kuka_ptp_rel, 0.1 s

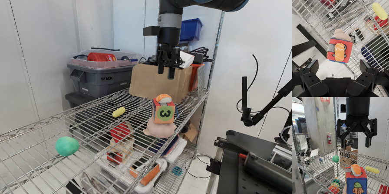R joints -207 -71 96 -115 -90 -79, 588 -153 242, -1 0 -100, 78 -63 -1, 85. Camera 350 332 358, 51 -78 -36, -83 -56 4

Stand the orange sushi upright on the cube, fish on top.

GRIP(85.0)
